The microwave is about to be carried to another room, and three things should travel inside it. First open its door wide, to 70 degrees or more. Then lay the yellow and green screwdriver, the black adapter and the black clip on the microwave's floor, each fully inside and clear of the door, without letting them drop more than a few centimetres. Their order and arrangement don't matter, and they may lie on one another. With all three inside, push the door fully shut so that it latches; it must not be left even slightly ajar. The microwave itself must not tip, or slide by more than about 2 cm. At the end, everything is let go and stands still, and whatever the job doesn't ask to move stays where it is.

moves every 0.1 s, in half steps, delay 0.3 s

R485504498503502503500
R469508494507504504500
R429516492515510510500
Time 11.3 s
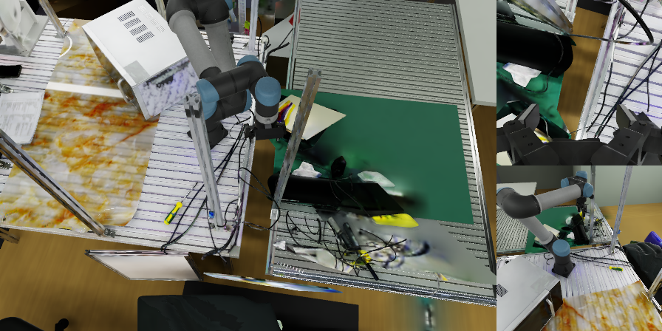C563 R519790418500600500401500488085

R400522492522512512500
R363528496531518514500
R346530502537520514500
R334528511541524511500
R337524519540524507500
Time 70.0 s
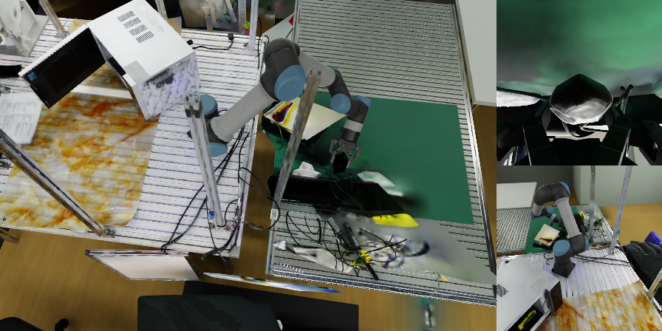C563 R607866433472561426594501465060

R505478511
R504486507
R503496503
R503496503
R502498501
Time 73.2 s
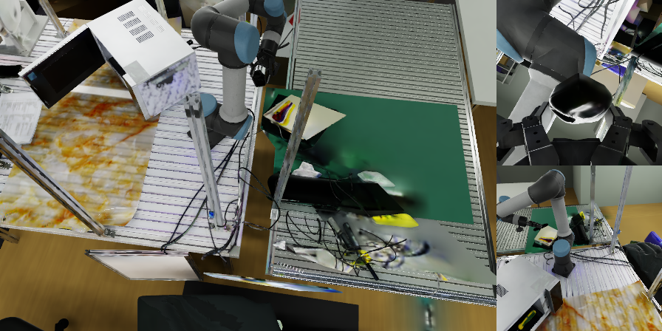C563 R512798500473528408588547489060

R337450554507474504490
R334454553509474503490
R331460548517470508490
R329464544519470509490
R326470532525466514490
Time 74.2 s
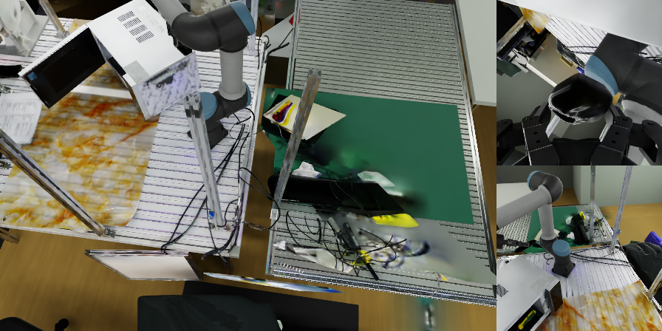C563 R435778522510545411576554536060

R317496489530456531490
R318500485530454531490
R319508480530452533490
R318516478532448532490
R323534479536444531490
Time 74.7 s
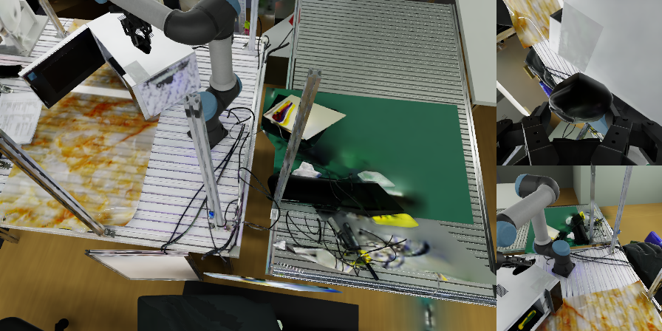C563 R394775522524569431545555570060

R324550483540440528490
R341584499545432518490
R354610514547428509490
R386640538550422494490
R405652551552420485490
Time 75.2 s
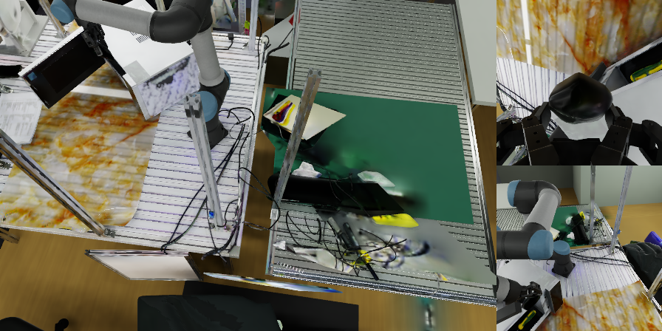C563 R353781517527590466496536593060

R438664566556422469490
R456668571555426461490
R519646584550454456490
R568622595542478458490
R612580613535508463490
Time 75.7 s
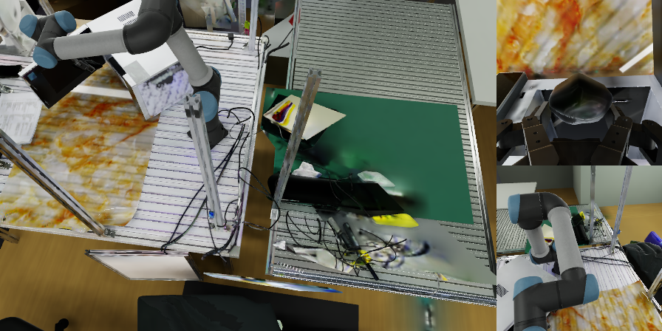C563 R330812527539589524441503581060

R622556625530518466490
R611534622523524472490
R595532612519520473490
R576530588515514479490
R568530574512510484490
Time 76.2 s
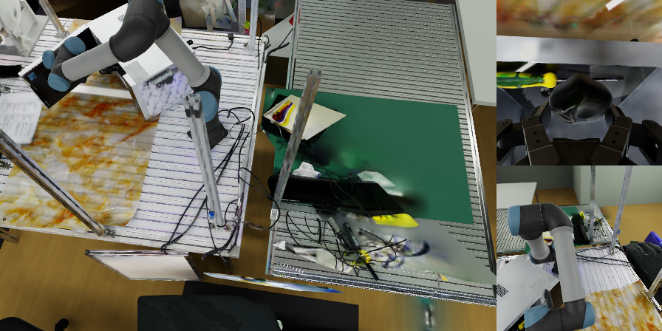C563 R347832550559563551435500576060

R553532551505506490490
R546534543504504493490
R535534527502500493490
R529534521503500495490
R520532513
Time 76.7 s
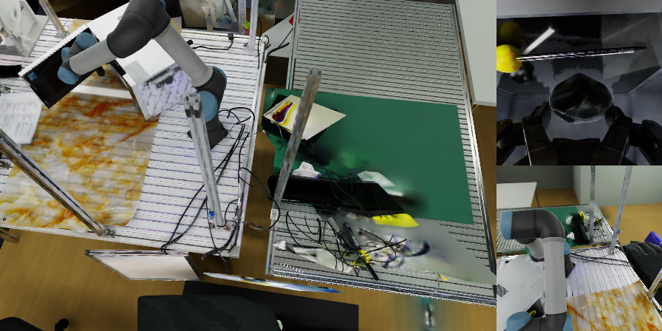C563 R362838568571550550442500582060

R516530512
R511520509501500496514
R508512506501500496513
R507506504501500496513
R507506502499500498509
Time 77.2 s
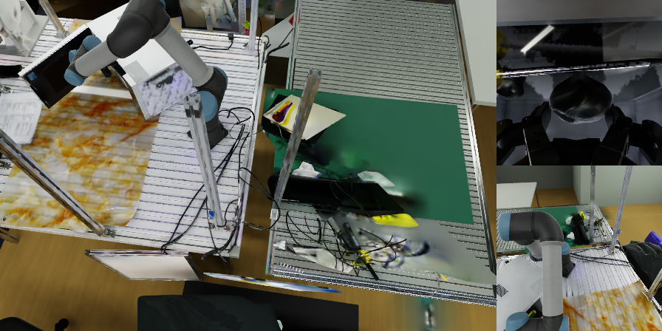C563 R366843571571548551442500582060

R505506503
R505506503
R502504501
hold
hold
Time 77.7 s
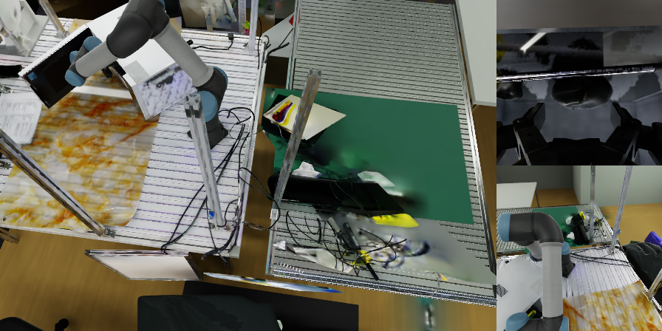C563 R367844571572547551442500581073

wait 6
R494486495
R488474489499500502500
R461458466496500507500
R436450444495498512500
R411450411489490518500
R405458390484484523500
R393464377477478528500
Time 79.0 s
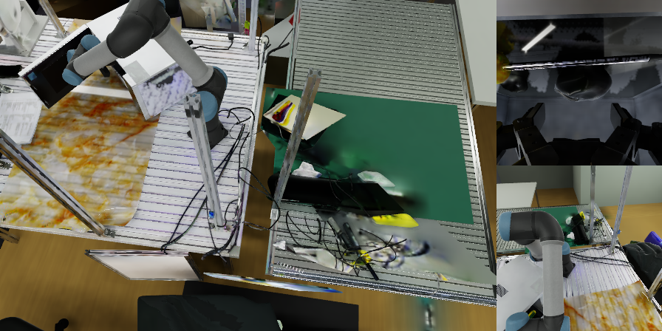C563 R364840568571549550442501582073

R387466377475476528500
R377456386476480530500
R373446394479484533500
R380412419484510544483
R391388436485532555483
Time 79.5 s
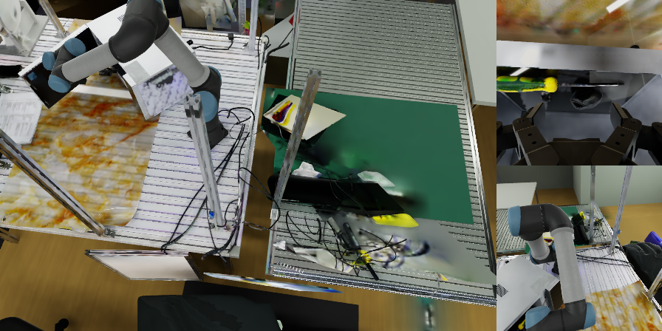C563 R341833544554568550432501573073

R408374464487560562469
R421382480486572560483
R432390497485584556471
R436394502482586553484
R436402515481588549470
